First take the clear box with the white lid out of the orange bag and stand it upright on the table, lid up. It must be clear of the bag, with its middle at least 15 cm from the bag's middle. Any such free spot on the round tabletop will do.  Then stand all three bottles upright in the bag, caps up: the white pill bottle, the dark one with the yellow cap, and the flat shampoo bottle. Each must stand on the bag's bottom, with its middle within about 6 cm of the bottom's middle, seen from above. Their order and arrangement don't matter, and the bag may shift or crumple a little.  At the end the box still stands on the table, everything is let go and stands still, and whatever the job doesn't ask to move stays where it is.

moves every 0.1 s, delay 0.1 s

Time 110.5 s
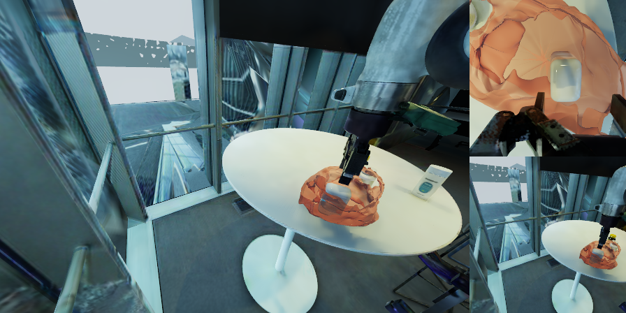C530 R572566331500600500448500415071e637435256

R507537504499496500500
R506536503500496500500
R506532502500497500500
R507530501500497500500
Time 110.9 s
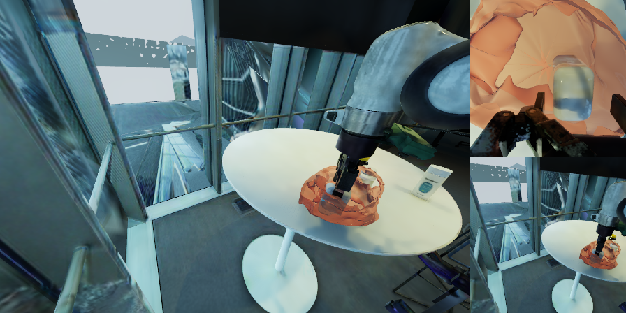C530 R572575332501600500449500414071e633438261

R507522501
R507514501
R507507501
R506503501
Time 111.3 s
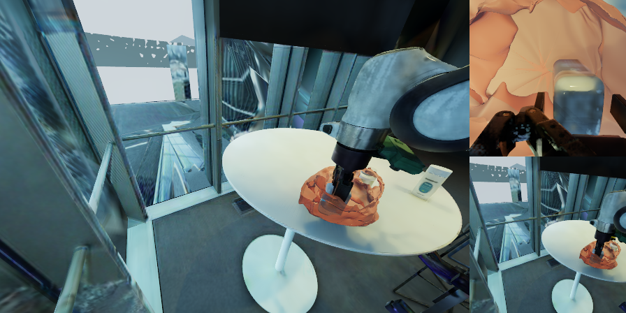C530 R572583332501600500449500414071e630440265

R506501501
R507501501
R507501501500498501460
R507502501500498501460
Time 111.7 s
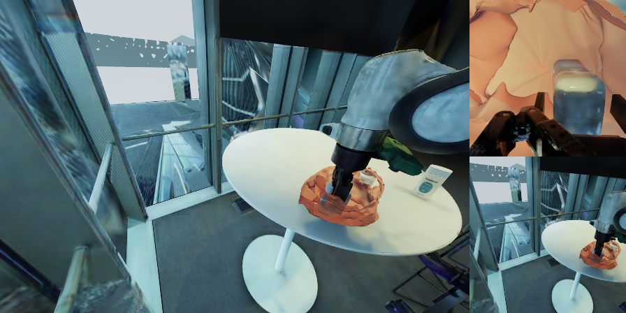C530 R572583332501600500449500414070e629440265

R507501501499498501460
R507501500499498500460
R507501500499498500460
R507501500499498500460
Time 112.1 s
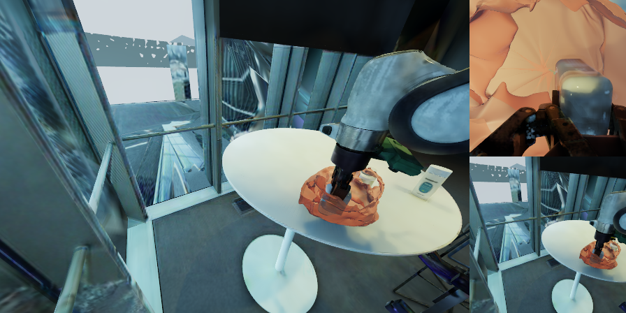C530 R572583332501600500449501414041e629440265

R507501500499498500460
R507500500499499500460
R505486498
R504471497
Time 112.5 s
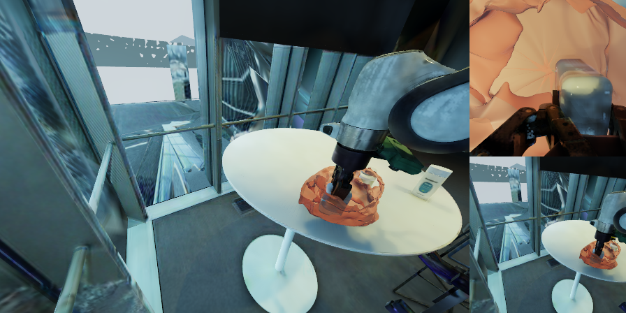C530 R573583333500600500451500413041e630440265

R502461496
R500453494
R499461494
R499472493
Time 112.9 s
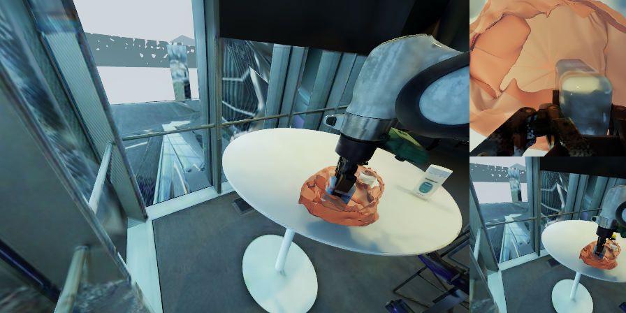C530 R574575334501600501451501413041e633438262

R499484493
R499491492
R499493492
R499493493
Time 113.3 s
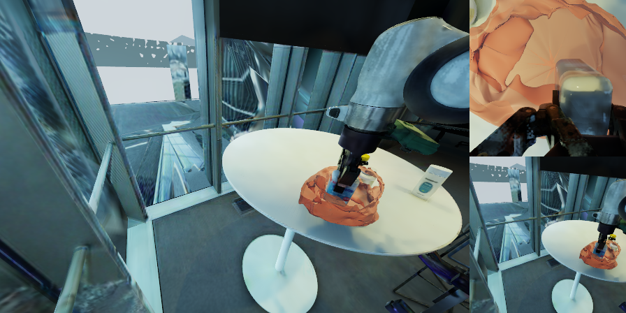C530 R574573334501600501451501413041e634437260

R498493494
R497493495
R497495496
R497497497
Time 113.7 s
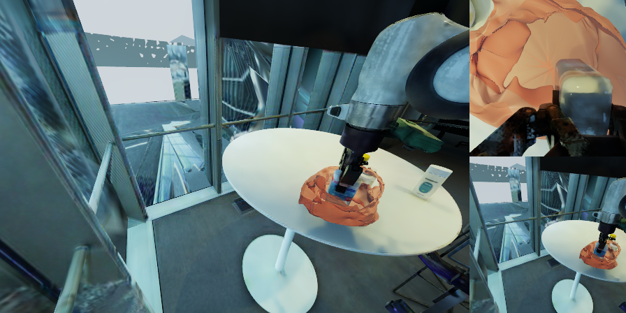C530 R574571333501600500451500413041e635436259

R499500498
hold
R500502500
hold
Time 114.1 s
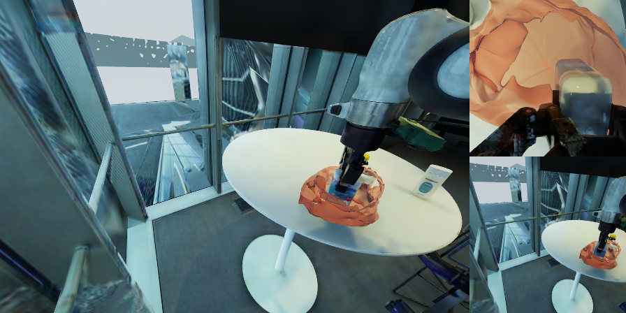C530 R573570332501600499451500413041e636436258

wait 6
R509490502
R518478503501499501490
R532461505
R544447503500498500490
R556442502500497500490
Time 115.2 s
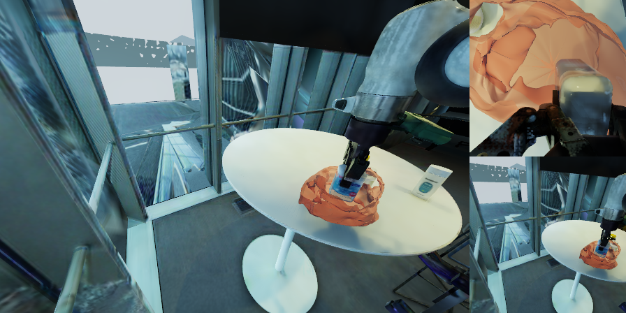C530 R577566334500600500451500413041e639434256

R562443501500497500490
R562460500500497500490
R560476499500496500490
R557489500500496500490
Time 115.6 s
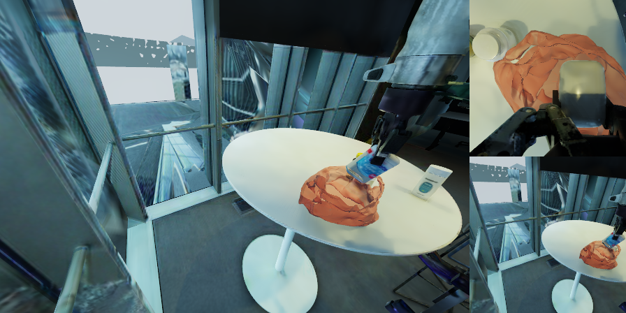C530 R595550336499600499454499411041e650430245

R542496499500497499490
R541500501501497499490
R543502502501496498490
R550503504501495498490
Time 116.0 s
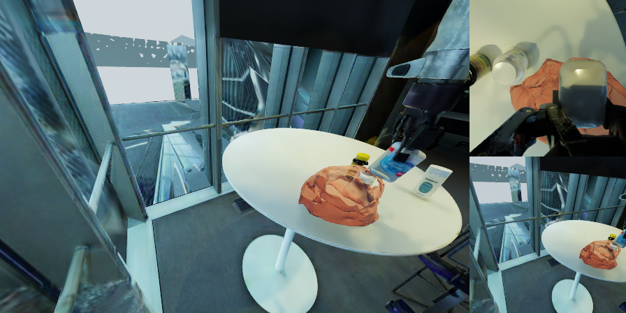C530 R605549336498600498456498410041e655429241

R541502505502496498490
R539510505503497498490
R536519506503498498490
R539528507503498498490
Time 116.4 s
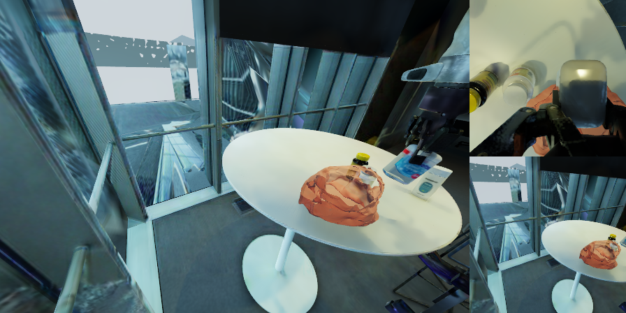C530 R616552336498600497458496409041e657429240

R531523507503498498490
R530528509503498498490
R528533510503498497490
R531539511503499497490
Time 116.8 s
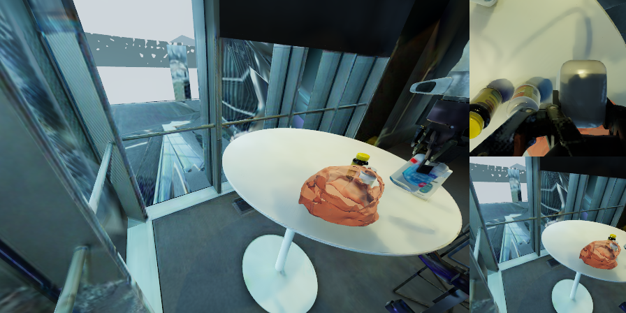C530 R624558336497600497458497409041e657430242

R526533510503499497490
R523534510502498497490
R518533510502498497490
R516532510502498498490
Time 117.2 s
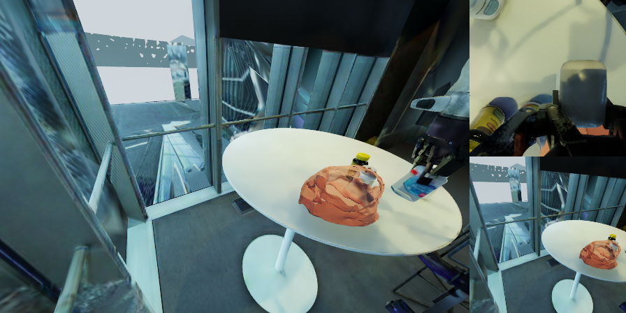C530 R630569336498600498458497409041e655430248

R514528510502499498490
R511525509
R508522508
R505519508
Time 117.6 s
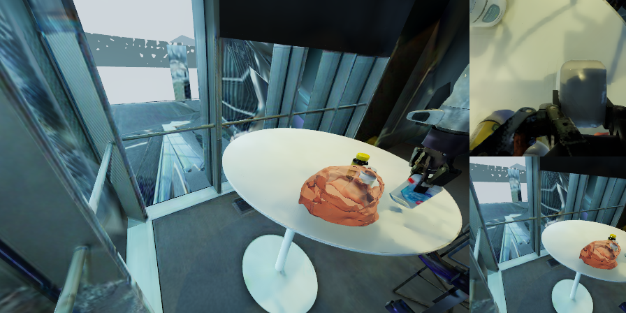C530 R633576337500600498459498409041e653432253

R504516507
R504514507
R503513507
R503512507
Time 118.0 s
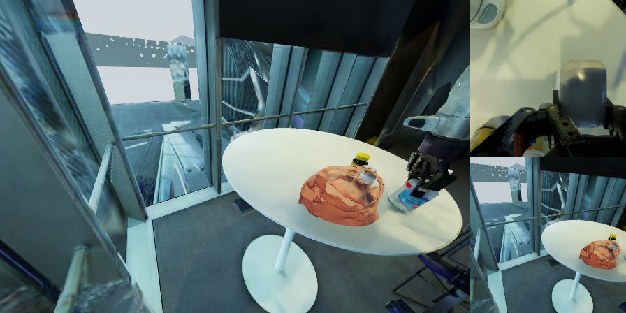C530 R633579337500600498459498409041e651432256

R503512507
R503512506
R503512506
R503512506
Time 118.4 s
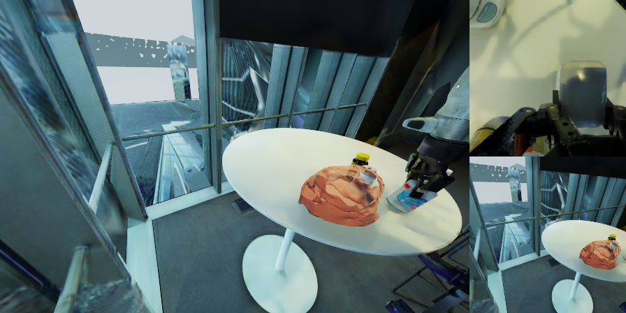C530 R633580337500600498459498409041e651433257

R503512505
R503512505
R504512504
R504512503
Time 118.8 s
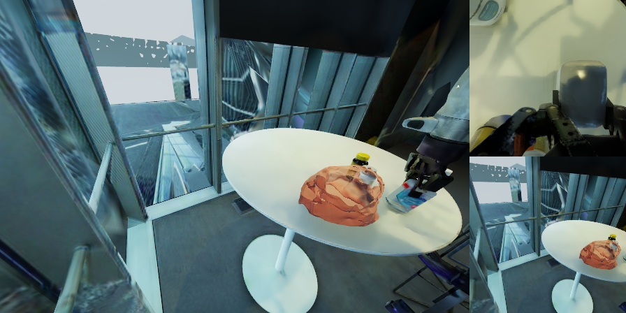C530 R633580338499600499459499409041e651433257

R504512503
R504512503
R504512503
R504512503
R504512503
R504512503
R504512503
R503504502
R502497502
R502496502498500495490
R503496502496500490490
R503497502494500485490
R502498503493501481490
R501500505493501480490
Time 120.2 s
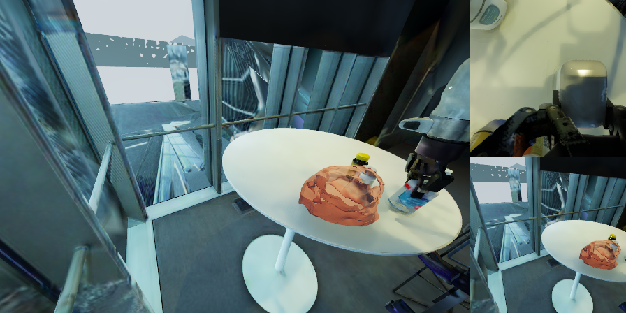C530 R634580337506600495460498408041e650433257

R502502507493501480490
R503504508495502484490
R504504509497502487490
R505503509499502491490
